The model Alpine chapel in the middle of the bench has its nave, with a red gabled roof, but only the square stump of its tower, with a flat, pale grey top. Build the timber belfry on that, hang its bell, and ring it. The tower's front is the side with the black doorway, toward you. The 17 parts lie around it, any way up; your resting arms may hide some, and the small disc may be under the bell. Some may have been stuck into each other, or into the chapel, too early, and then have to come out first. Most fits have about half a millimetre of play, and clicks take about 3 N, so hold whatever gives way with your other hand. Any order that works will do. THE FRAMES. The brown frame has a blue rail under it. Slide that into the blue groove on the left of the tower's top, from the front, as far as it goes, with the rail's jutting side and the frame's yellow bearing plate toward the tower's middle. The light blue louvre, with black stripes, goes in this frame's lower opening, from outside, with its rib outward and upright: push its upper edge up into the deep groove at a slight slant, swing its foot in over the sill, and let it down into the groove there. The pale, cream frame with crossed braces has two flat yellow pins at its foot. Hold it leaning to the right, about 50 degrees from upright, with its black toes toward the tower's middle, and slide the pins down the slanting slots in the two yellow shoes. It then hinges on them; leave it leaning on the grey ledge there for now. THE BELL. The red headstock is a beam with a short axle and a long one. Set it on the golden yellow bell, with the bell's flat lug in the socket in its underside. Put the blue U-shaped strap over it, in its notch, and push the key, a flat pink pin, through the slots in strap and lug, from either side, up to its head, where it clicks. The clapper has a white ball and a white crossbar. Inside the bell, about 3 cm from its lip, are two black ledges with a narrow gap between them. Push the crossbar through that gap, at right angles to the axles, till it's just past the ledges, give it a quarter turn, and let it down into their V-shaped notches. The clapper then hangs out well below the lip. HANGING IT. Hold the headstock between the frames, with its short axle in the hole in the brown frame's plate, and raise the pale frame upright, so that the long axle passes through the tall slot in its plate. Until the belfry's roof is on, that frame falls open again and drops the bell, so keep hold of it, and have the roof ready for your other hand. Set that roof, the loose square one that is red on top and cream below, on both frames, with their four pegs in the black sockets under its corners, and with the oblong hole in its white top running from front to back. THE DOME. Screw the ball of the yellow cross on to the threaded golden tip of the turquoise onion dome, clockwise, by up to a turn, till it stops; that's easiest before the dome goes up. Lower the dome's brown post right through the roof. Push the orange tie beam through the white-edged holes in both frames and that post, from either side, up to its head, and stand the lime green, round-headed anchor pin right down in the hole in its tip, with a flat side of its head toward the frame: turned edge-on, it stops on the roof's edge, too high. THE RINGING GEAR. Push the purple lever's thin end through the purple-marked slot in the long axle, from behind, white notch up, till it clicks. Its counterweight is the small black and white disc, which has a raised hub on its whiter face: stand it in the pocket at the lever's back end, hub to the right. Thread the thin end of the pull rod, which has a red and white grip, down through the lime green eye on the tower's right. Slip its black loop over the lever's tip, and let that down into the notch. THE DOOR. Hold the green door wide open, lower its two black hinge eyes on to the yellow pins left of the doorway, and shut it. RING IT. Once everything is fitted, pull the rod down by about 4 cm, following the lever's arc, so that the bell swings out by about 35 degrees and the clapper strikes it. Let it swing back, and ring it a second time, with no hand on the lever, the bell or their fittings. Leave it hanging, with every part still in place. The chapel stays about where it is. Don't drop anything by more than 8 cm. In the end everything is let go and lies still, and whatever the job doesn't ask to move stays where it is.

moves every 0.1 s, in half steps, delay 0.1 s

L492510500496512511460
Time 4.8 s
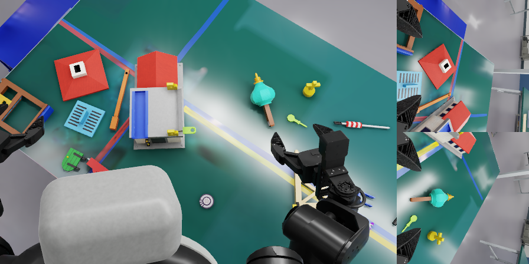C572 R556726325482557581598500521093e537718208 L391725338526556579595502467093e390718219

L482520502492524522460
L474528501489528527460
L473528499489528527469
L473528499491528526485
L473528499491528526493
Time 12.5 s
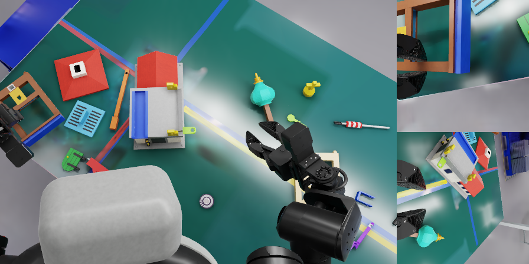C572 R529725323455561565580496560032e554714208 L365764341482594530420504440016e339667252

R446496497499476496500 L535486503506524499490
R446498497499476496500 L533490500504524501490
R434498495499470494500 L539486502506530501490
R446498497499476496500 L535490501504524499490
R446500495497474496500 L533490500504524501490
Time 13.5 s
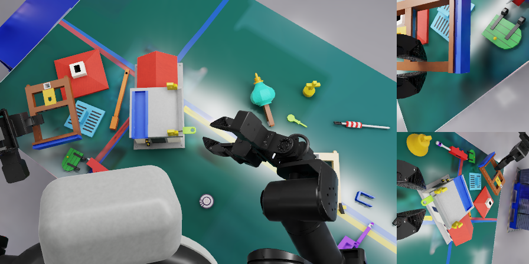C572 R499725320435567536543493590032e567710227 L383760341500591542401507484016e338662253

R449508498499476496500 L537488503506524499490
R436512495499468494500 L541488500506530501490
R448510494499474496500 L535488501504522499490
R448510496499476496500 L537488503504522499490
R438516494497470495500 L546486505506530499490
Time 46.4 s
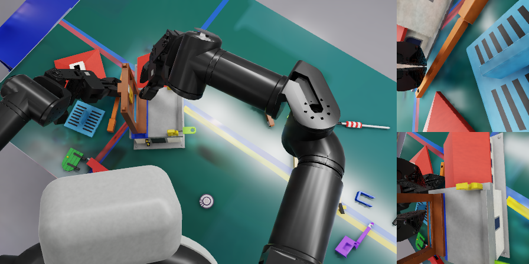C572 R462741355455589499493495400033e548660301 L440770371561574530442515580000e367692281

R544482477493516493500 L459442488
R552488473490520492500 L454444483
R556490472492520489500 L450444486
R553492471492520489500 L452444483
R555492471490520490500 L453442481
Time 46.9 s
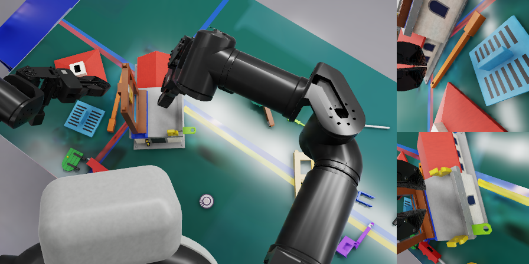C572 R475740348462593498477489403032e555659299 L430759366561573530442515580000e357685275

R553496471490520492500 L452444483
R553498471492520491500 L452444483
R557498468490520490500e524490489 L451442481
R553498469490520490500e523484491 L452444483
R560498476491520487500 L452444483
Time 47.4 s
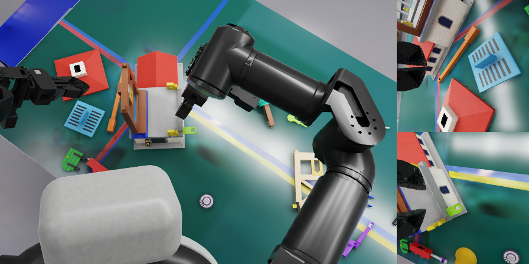C572 R489740340470595495458482411032e561659296 L418747361561573530442515580000e347675268

R562502473492522489500 L451442481
R556502472492522489500 L452444483
R555506471490522490500e522486487 L452444483
R555506471488522492500e524474489 L451444479
R571506476491522487500 L451444481
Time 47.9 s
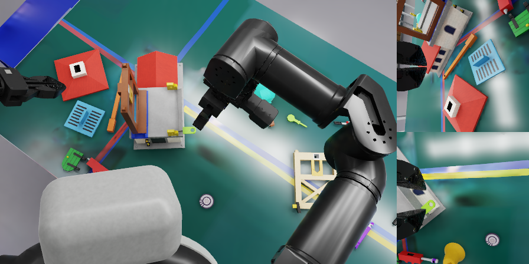C572 R504741331477597491440479423032e566658293 L406735355561573531442515580000e341663262

R566508472489522488500 L474466491
R563510469489522488500 L494486499
R562512471489520488500e522468487 L506494501
R562514473489520488500e522460487 L506492501
R570514472489522486500 L506492501
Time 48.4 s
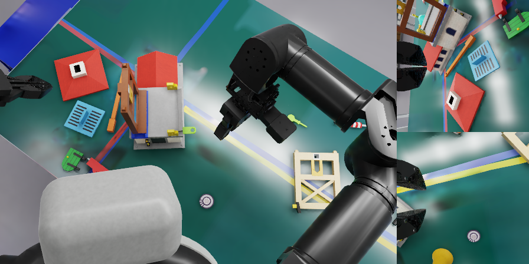C572 R518744323484598485425478438032e572654289 L402731354560573531442514580000e339658258

R566516472491522485500 L504494501
R562516471491522487500 L500494502
R563518469489522488500 L500496502
R562518471489520488500e514476489
R560518472489520488500e510476490
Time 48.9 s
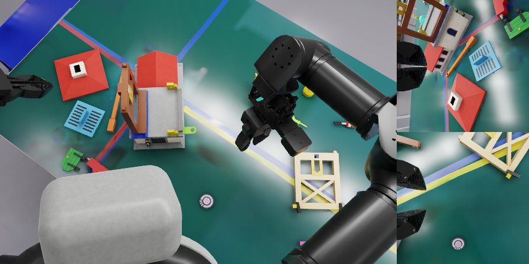C572 R533749316491597478412481456032e577650285 L402730354561573531442514580000e339657258

R565518469489520486500
R562520471489520488500
R559520470489522488500
R561522469489524488500
R561522469489520488500
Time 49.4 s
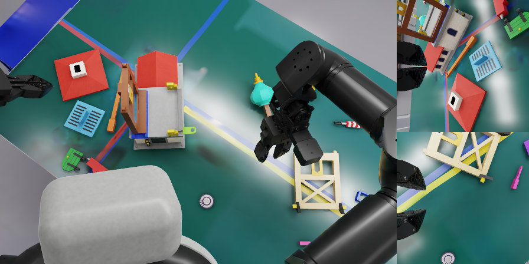C572 R548754307495595469404487475032e580648282 L402730354561573531442514580000e339657258

R559520470489520488500
R559522468489522488500e505498495
R559522470489520488500e504498497
R534510485494510493500
R524512487495508495500
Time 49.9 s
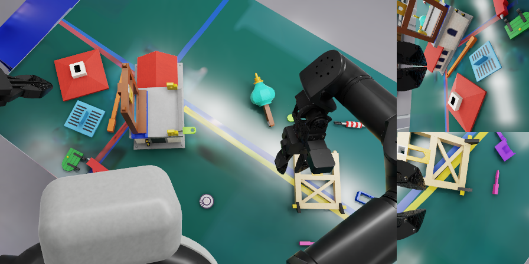C572 R560759301498592462400494492032e582649280 L402730354561573531442514580000e339657258

R521516483495510495500
R527520480495510495500
R521516483495506495500
R518512488497506496500
R513510491497504496500
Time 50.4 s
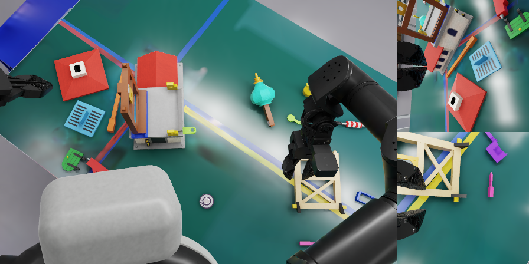C572 R565762297498591459400498499032e582651279 L402730354561573531442514580000e339657258

R511508494e495494505
R509506494498502498500e493492507
R509504496499502496500
R509504496499504496500
R509504494
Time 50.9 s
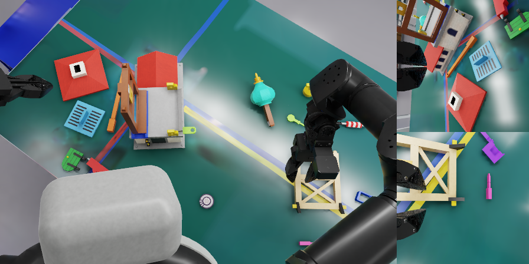C572 R567764295498590457400499503032e582650280 L402730354561573531442514580000e339657258

R507502496
hold
hold
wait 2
R499516494
R500528488498500500500
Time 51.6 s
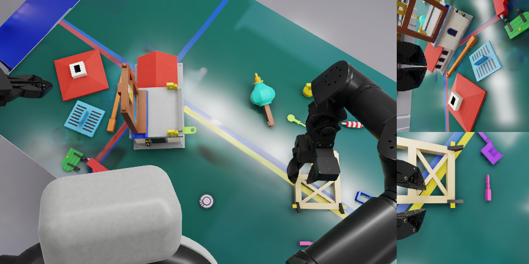C572 R568766294499590457400500503032e582652280 L402730354561573531442514580000e339657258

R498530482
R500524488
R499518494
R497516495
R497514496
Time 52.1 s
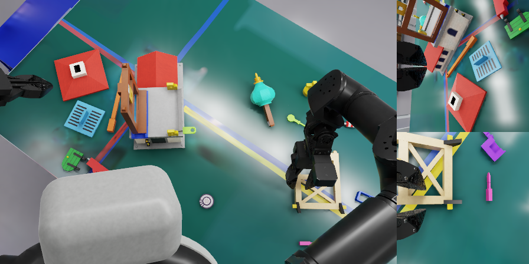C572 R568771292498590456400500503032e582654280 L402730354561573531442514580000e339657258

R499512494
R499510494
R497510495
R497510495
R497506496
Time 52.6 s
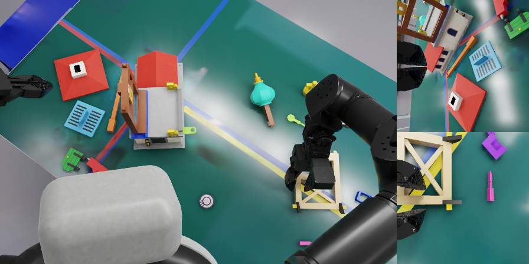C572 R568774291499590457400500503032e582656279 L402730354561573531442514580000e339657258

hold
hold
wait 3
R500500500500500500468
R500500500500500500468
R500500500500500500477
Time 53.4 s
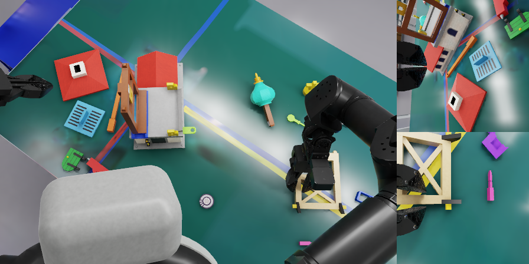C572 R568774291499590456400500503016e582655279 L402730354561573531442514580000e339657258

R500500500500500500485
R500500500500500500485
R500500500500500500485
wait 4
R495472505500504498490
R491442508502508498490
R477442529507518494490
R464458544510526490490
